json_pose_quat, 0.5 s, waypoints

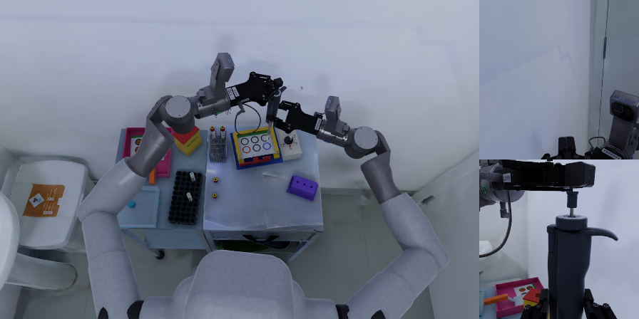R 545 -88 307, 34 94 4, 94 -34 2, 38. L 552 -92 432, 35 -94 0, -94 -35 0, 0. Camera 30 -1 1134, 40 1 -92, 2 -100 0
{"right": {"position": [0.545, -0.088, 0.307], "rotation": [0.408, -0.561, -0.404, -0.597], "gripper": 0.038}, "left": {"position": [0.552, -0.092, 0.432], "rotation": [0.404, 0.579, -0.403, 0.582], "gripper": 0.000}}

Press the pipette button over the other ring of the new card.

{"right": {"position": [0.545, -0.088, 0.294], "rotation": [0.409, -0.567, -0.401, -0.592], "gripper": 0.000}, "left": {"position": [0.550, -0.092, 0.409], "rotation": [0.405, 0.580, -0.405, 0.579]}}
